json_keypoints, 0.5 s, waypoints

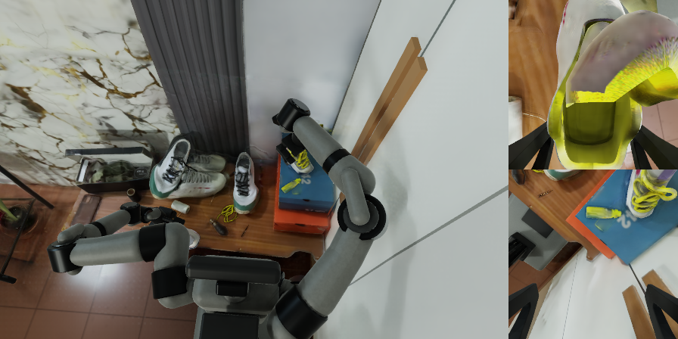R 407 -144 541, 4 -1 -100, 69 -73 3, 89. L 267 322 124, -8 -27 -96, -97 26 1, 61. Camera -117 -41 1346, 49 3 -87, 8 -100 1
{"right": {"points": [403.1, -143.6, 661.2, 369.9, -104.6, 539.7, 445.0, -183.8, 542.9]}, "left": {"points": [276.2, 354.2, 239.6, 227.4, 332.8, 124.7, 306.0, 311.9, 123.9]}}

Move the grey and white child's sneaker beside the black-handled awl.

{"left": {"points": [251.4, 282.6, 269.2, 214.5, 216.4, 174.0, 252.7, 224.0, 162.5]}}
